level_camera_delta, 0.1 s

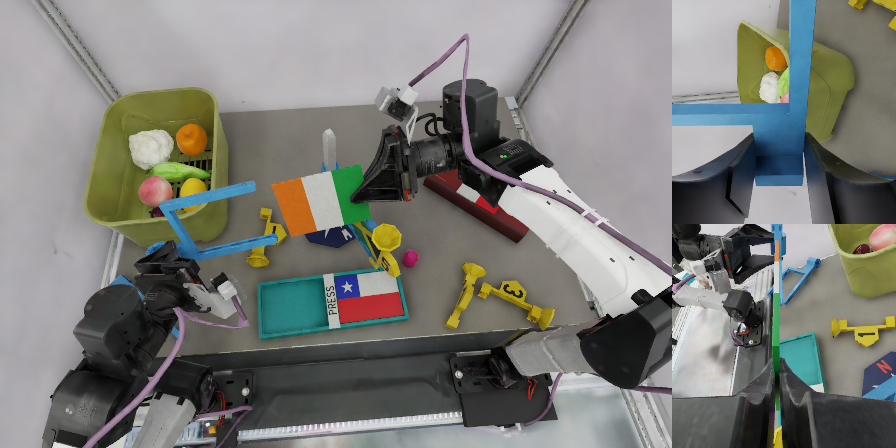R 30 483 298, -98 15 -17, -9 44 89, 4. L -273 562 224, 16 38 91, 20 89 -41, 40. Camera 816, -1 89 45, 100 1 0

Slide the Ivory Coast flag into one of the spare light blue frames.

R491499500501499500496 L500503499499500500460
